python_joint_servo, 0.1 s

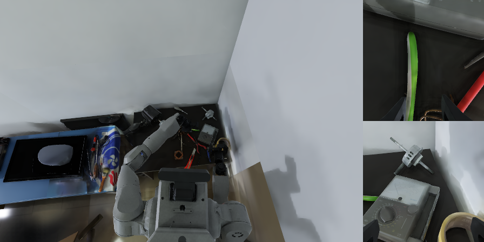R joints 30 -4 -4 127 -5 -26 0, 450 -259 152, 95 -3 -32, -3 -100 0, 89. L joints 40 18 -56 -72 -14 26 68, 598 -72 38, -6 -47 -88, -99 14 -1, 34. Camera 78 16 1362, 41 -1 -91, 2 -100 2
right.servo_j([0.528, -0.062, -0.064, 2.215, -0.083, -0.447, -0.006])
right.gripper.move(0.089)
left.servo_j([0.695, 0.316, -0.969, -1.252, -0.250, 0.453, 1.192])
left.gripper.move(0.034)

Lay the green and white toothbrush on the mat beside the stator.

left.servo_j([0.792, 0.272, -1.034, -1.151, -0.273, 0.406, 1.270])
left.gripper.move(0.033)
